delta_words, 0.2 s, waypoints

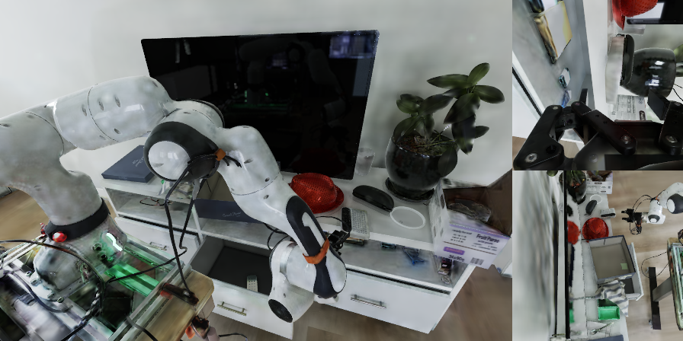R 237 672 561, 64 19 74, 13 -98 14, 79. Camera 1190, -4 55 84, 100 7 0

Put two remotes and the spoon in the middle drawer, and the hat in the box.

R right 20 down 3 away 28 tipaway 2 tipright 1 open 1
